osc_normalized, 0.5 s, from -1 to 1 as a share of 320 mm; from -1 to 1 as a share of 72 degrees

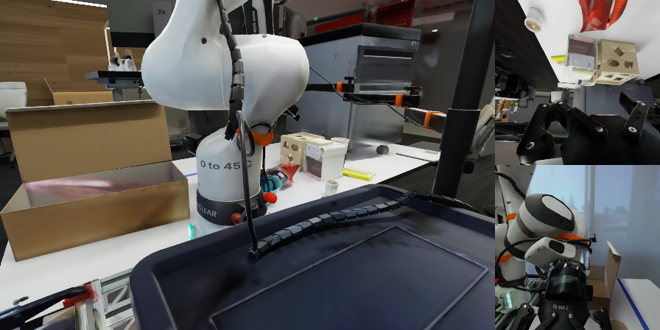R 317 -438 252, 2 -80 -60, 100 4 -3, 89. Camera -372 213 376, 79 -54 -31, -56 -83 0

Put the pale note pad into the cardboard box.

[-0.026, -0.241, -0.097, -0.021, -0.013, -0.009, -1.00]
